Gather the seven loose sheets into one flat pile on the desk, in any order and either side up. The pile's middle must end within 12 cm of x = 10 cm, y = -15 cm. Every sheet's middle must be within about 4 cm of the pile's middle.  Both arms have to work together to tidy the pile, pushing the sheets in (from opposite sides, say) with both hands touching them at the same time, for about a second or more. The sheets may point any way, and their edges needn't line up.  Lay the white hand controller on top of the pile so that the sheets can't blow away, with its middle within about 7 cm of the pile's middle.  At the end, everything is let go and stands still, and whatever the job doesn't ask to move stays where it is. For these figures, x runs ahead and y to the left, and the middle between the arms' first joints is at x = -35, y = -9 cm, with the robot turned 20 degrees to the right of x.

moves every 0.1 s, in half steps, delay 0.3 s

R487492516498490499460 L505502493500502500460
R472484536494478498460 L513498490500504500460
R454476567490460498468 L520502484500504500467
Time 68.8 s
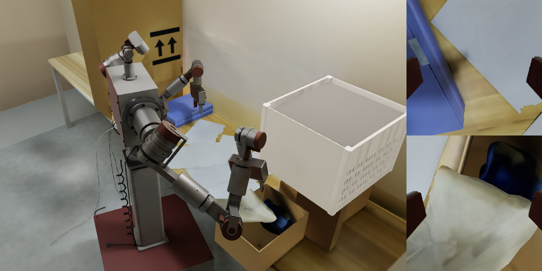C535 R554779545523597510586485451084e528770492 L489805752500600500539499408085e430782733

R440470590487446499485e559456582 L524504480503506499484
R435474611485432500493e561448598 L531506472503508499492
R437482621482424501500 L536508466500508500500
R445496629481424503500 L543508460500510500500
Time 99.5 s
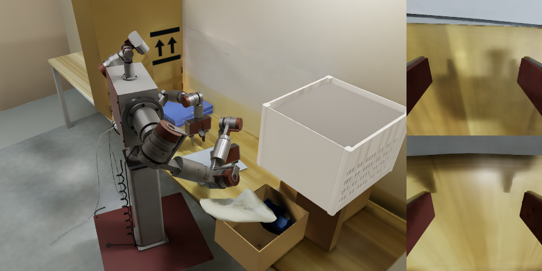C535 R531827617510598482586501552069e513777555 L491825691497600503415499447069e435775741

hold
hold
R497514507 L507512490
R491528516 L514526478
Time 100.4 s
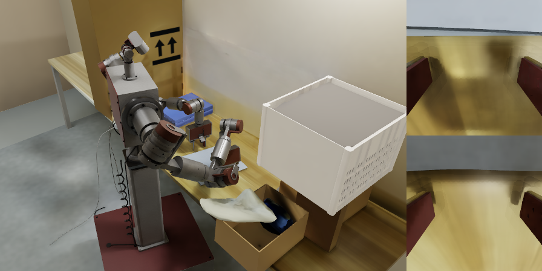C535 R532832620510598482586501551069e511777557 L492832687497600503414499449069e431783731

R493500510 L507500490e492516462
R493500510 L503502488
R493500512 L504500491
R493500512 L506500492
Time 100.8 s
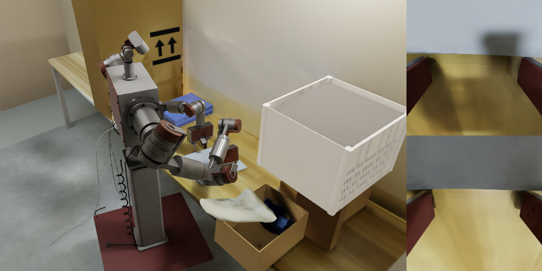C535 R530833623509598482586501551069e510777559 L494833685497600503414499448069e431786724

R493500510 L506500492e497510471
R493500510 L506500492e495512465
R493500512e506492507 L505500489
R493500512e506490507 L505500489
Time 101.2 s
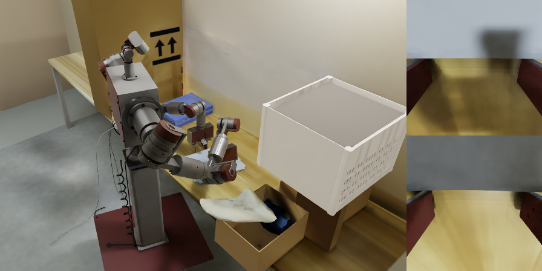C535 R528833625509598482586501551069e509776561 L495833683497600503414499448069e431787720

R495500511 L505500489
R493500510 L507500490
R493500512 L506500492
R497500507 L502500494e498504484
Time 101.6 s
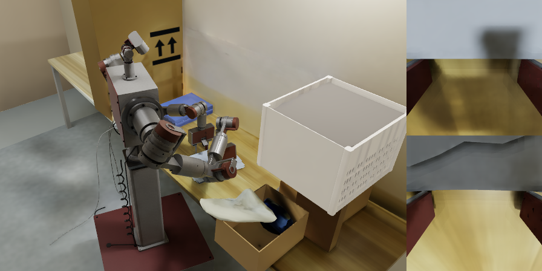C535 R527833627510598482586501551069e509775563 L496833681497600503414498448069e432788716

Le497504488
hold
hold
hold
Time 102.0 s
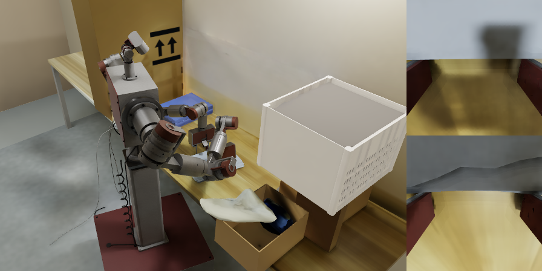C535 R527833628510598481586501550070e509775564 L496834680496600504414498449069e432788714

hold
hold
hold
hold
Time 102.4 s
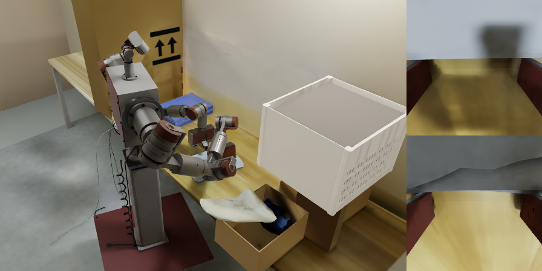C535 R527833628510598481586501550070e509775564 L496834680496600503414498449069e432788713

hold
hold
R510486487501504498488 L494490515
R520474474500508496488 L483482530
R536438476501532483495 L475452544
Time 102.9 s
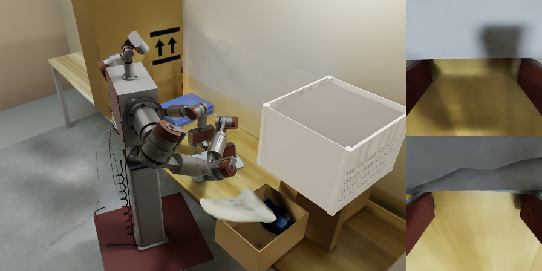C535 R527833629510598481586501550070e509774564 L496834680496600503414498449069e432788714

R550404480501556472500 L471424553
R582420470502566466500 L480430578
R612448456500570463500 L485446600
R630470445500572465500 L489464613
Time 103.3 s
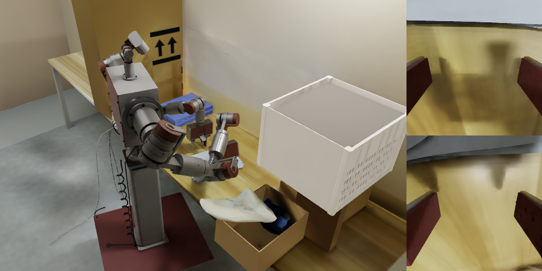C535 R532823625515597479594493535060e512773563 L492826686497600503414499449069e430788718

R634480442500570465500 L494476617
R631486443500566465500 L496484607
R626486445500564465500 L497486594
R611488449499556471500 L497488577
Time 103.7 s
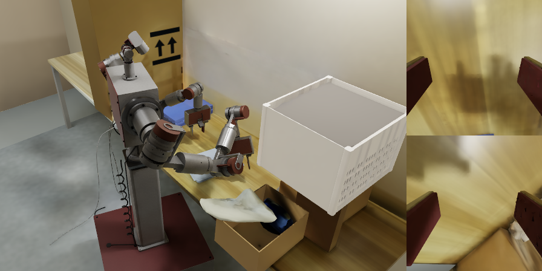C535 R555813615526591468593467484060e518767565 L490816707497600503414499448069e429785730

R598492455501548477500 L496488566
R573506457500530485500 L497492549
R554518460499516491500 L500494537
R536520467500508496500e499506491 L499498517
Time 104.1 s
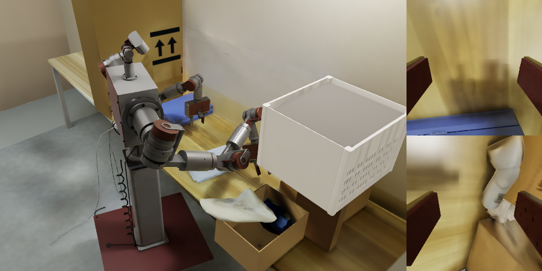C535 R580811604530584455567448447060e524760565 L489813725497600503414499448069e425781742

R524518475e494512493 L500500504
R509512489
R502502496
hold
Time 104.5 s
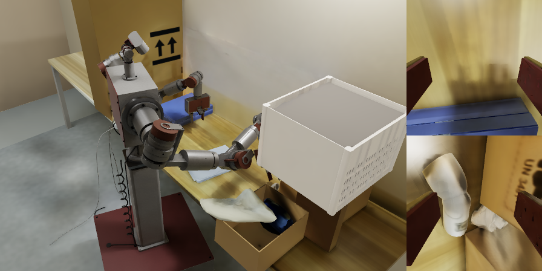C535 R591814597530582452557444440060e527758565 L489812731497600503415499448069e423779746

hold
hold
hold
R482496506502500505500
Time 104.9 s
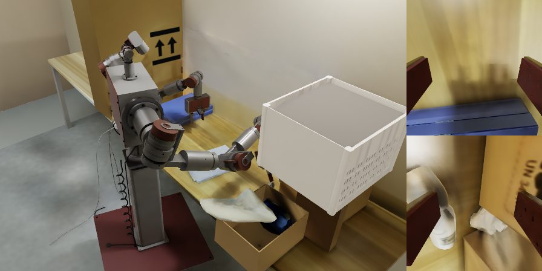C535 R591815596530582452557444440060e526759564 L489812731497600503415499448069e423779746

R467490512502498510500
R456494516503498514500
R452502521504498517500
R460508518503498512500
R471508512503498508500
R487506505
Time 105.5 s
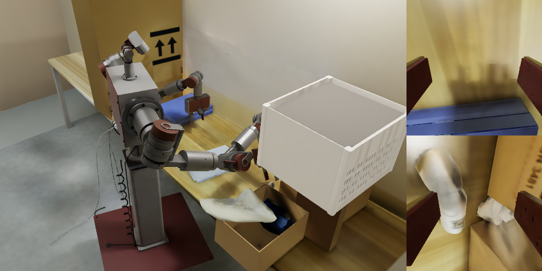C535 R583814599522586454562451439060e525759565 L489812731497600503415499448069e423779746

R497502501e491502507
Re492502508
hold
hold
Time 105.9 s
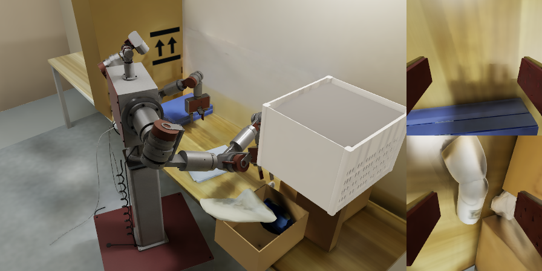C535 R580815600519587455565454439060e524760566 L489812731497600503415499448069e423779746

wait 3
R503518493497498501500
R504534484497496501500
R507542479
R508544475499498502500
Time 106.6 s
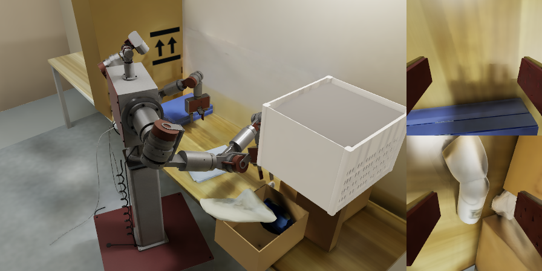C535 R580816600519587455565454439060e523761566 L489812731497600503415499448069e423779746

R508538477
R508534482
R505526487
R505520489
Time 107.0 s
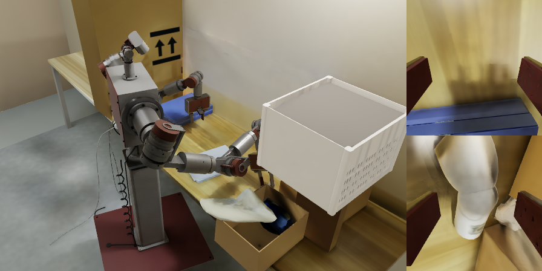C535 R581824596520587455567454441060e522764563 L489812731497600503415499448069e423779746

R502510494500500500460
R501502498500500500460
R500500500500500500460
R501500498500500500461
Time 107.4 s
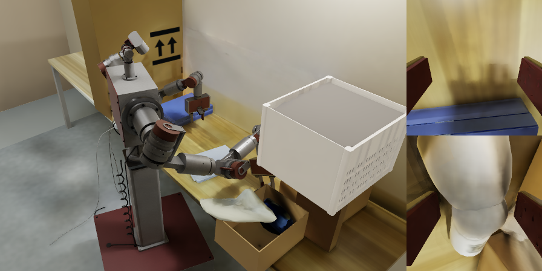C535 R582828594520587455567454441051e522766562 L489812731497600503415499448069e423779746

R501500498500500500462
R500502500500500500462
hold
hold
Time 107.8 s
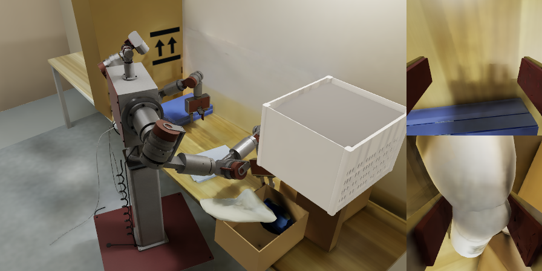C535 R582829593520587455567454441040e522766561 L489812731497600503415499448069e423779746

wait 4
R497478503
R493458506
R474442526500494500490
R459428545500488500490
R437450571500478500490
R422474586500472500490
R411488590500464500490
